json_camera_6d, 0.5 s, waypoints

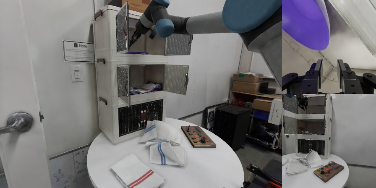R -61 -314 836, -55 41 73, -27 74 -62, 20. Camera 538, 1 -97 -23
{"arm": {"position": [-0.061, -0.314, 0.836], "rotation": [0.791, 0.533, 0.300, -0.267, 0.742, -0.615], "gripper": 0.020}}

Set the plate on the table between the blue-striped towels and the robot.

{"arm": {"position": [-0.078, -0.274, 0.895], "rotation": [0.805, 0.574, 0.151, -0.343, 0.657, -0.671], "gripper": 0.019}}
